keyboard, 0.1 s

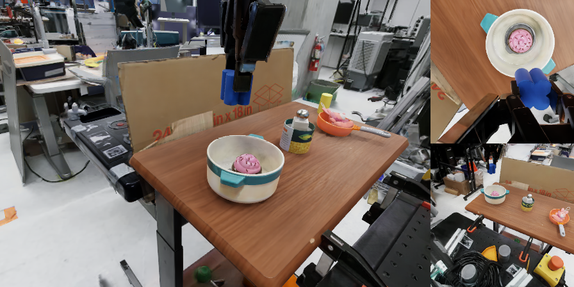R 35 81 335, -1 100 1, 25 1 -97, 36. Camera 264, 3 48 88, 100 -6 0

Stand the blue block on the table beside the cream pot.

> a10 f6 s3 q1 x36
